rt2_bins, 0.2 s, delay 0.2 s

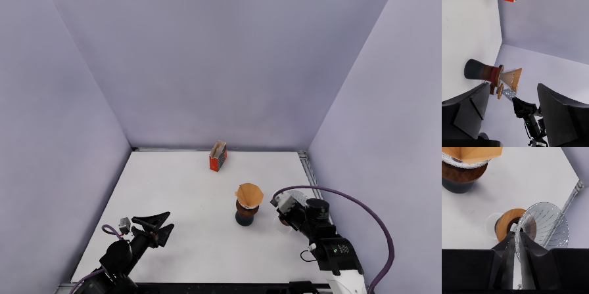R 251 -279 233, 77 23 -59, 57 -67 48, 4. L 211 168 216, 92 -34 -20, 23 6 97, 66. Camera -46 -31 876, 69 1 -72, 2 -100 0

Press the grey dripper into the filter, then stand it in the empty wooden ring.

0 128 128 124 128 128 128 255 128 128 128 128 128 128 53
